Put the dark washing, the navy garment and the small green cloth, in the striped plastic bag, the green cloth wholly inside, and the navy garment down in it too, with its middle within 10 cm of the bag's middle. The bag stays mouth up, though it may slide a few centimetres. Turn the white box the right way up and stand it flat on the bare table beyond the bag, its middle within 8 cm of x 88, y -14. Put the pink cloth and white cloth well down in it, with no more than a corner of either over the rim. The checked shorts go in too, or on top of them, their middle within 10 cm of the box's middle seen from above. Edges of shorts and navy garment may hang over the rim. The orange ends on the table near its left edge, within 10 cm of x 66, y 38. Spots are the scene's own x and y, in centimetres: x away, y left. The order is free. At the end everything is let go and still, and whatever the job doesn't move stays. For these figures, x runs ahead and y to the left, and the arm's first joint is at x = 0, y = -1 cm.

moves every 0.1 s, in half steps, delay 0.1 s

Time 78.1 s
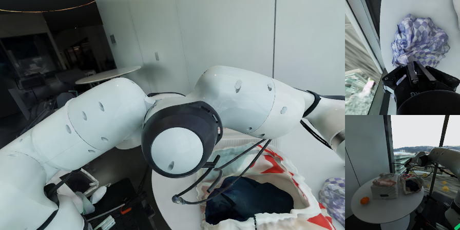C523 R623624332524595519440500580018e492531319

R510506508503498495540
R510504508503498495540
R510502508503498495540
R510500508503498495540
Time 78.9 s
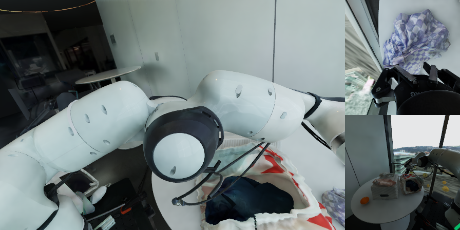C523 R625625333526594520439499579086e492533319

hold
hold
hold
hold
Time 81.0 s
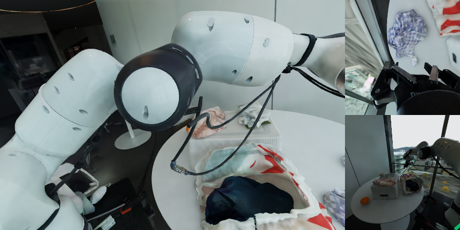C523 R625585339528594521438501578088e487512322

R404418560489490513500
R402442561489488513500
R401460555489488513500
R402476552487488514500
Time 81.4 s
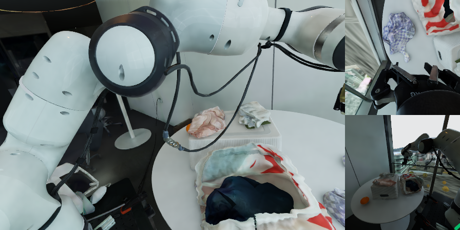C523 R616572350524595520433502575088e481500326

R402482552487488514500
R403484554488488511500
R403482556488488511500
R403482556488488509500
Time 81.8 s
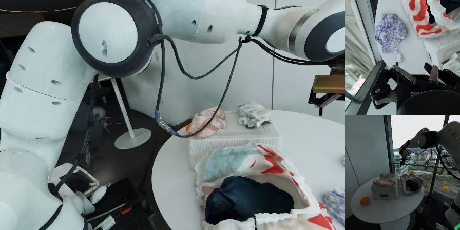C523 R606570360520596518428502569088e475492330

R405480556488488509500
R407480557487488507500
R407480557487488507500
R409480557489488507500
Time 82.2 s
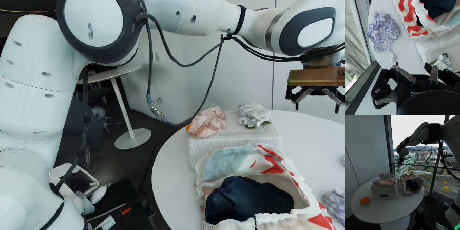C523 R596568371516597516423502564088e470487333

R409480557489488507500
R409480557489488507500
R409480557489488507500
R410480559487488507500
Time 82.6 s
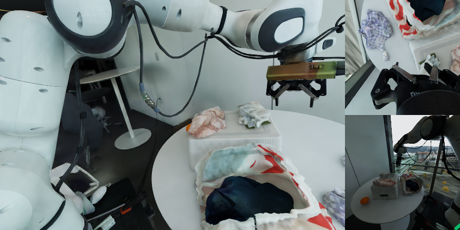C523 R586566382514598515419502559088e464482336

R410480559487488507500
R411480556487488507500
R413480556487488507500
R415478555487488507500
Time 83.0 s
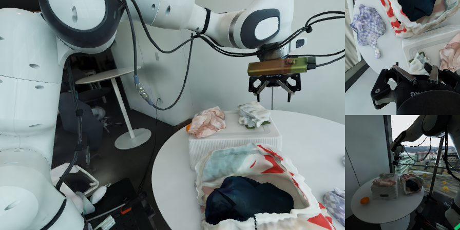C523 R576564394511599513415502553088e460480339

R415478555487488505500
R417478555487486505500
R417478553487486505500
R417478553487488505500
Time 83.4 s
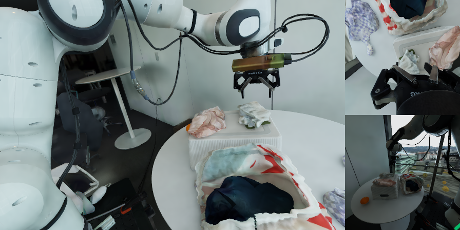C523 R566562405508599511411502546088e456478341

R418478552487488505500
R420478552486488504500
R423478553486488504500
R425476553486488504500
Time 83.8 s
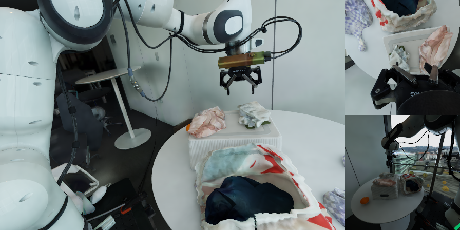C523 R555561416505599509408501540088e453477344

R427476554486488504500
R429474554486488504500
R435474552486488502500
R444474546486490502500
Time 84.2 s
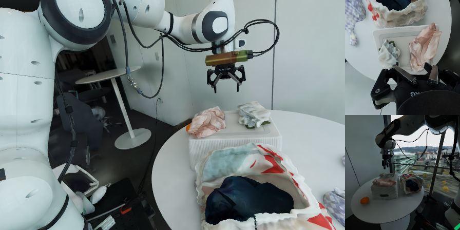C523 R544559427502600507406499533088e450477346

R454478539488492501500
R466482529488494501500
R477486523487496499500
R487490514489498499500
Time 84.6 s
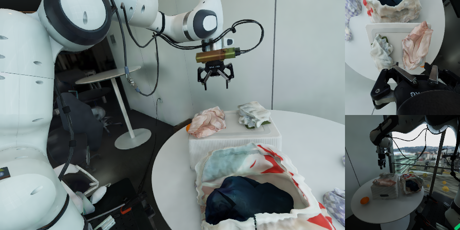C523 R536557434500600505404499528088e449477349

R490492511489498499500
R492492508489498499500
R492492508489498499500
R490490509489500499500
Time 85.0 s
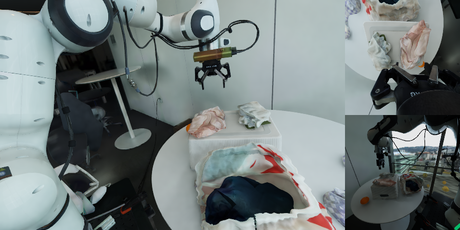C523 R534556437500600504403499526088e448478350

R490490509489500499500
R490490509491500498500
R495490503491500498500
R499492498491500498500
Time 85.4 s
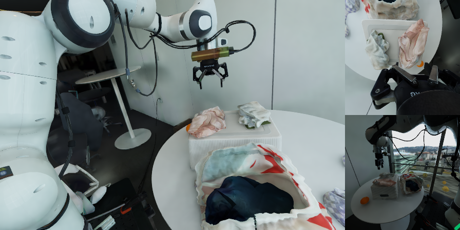C523 R532556439499600504403499524088e448478351

R503492495491502498500
R502494493491502498500
R502494493491502498500
R502494493491502498500
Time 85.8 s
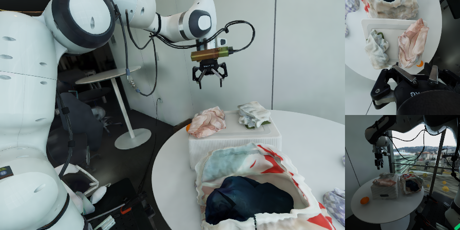C523 R531556439500600503403499524088e448478351

R503494497494502500500
R502496499
R504498499
R503500497
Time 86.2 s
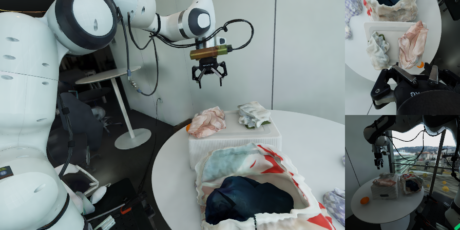C523 R531555439500600500403500525088e449479352

hold
hold
hold
hold
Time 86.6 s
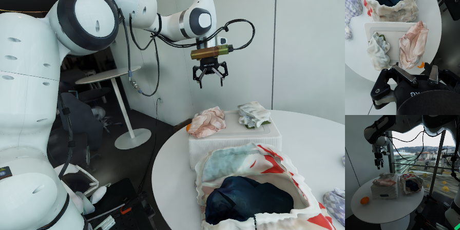C523 R532555439500600500403500526088e450480352

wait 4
R503528497
R509558494500502500500
R516584490500504500500
R521602493501506498500
R523608492501508498500
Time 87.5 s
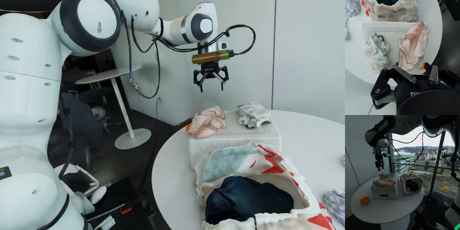C523 R532562438499600499403499526088e451481353

R521606493503508497500
R517602495503506497500
R514598496503504495500
R510588497503504497500
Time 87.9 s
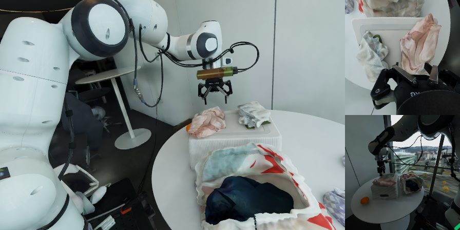C523 R535577437498600498404499528088e453484354

R506570498503504497500
R506558498503504497500
R506548500503504495500
R506542500505502495500
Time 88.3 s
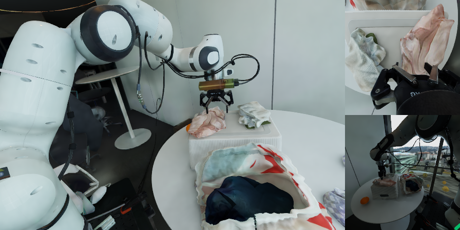C523 R535588436498600498404499529088e455487356

R506536500503502497500
R506532498
R506528498
R506526500505502497500
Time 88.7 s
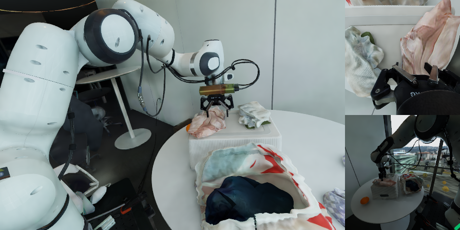C523 R535593436498600498404499529088e456488357

R506522500505502495500
R504522501503502497500
R504522499
R504518499
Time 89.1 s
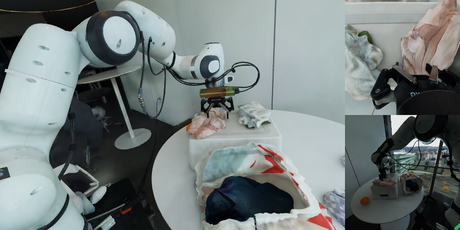C523 R535595436499600498404499529088e456489357

R504514501503502497460
R504514501503502497460
R504514501503502497460
R504520499503502497460
